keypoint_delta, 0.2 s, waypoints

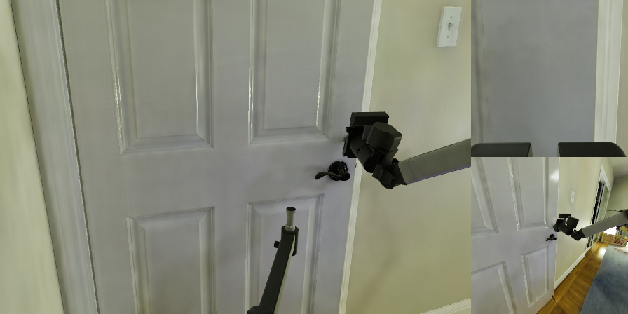R 332 330 1115, -10 -23 97, 99 0 10, 0. Camera 560, 0 32 95, 100 0 0

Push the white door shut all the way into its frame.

R493515529494506501494505502
